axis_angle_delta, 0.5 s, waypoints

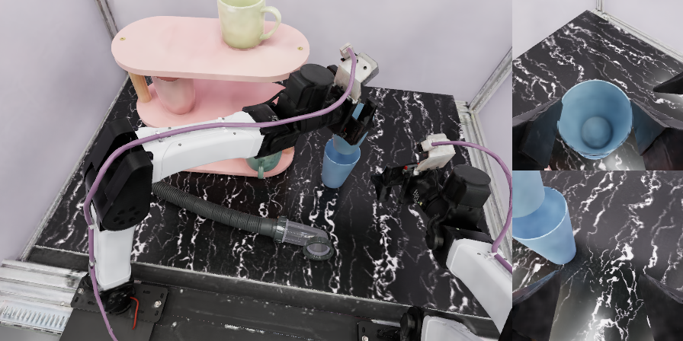R 335 -261 136, 88 35 -32, 36 -93 -4, 86. L 394 -149 265, 64 -74 -21, -75 -66 0, 75. Camera -121 -14 767, 55 9 -83, 16 -99 0

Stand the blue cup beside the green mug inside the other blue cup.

right position: 0.6 -0.6 2.6; rotation: -0.26 -0.92 0.28 2.3; gripper: 8.7
left position: -0.1 -0.1 0.3; rotation: -0.26 -0.96 -0.09 0.4; gripper: 6.0
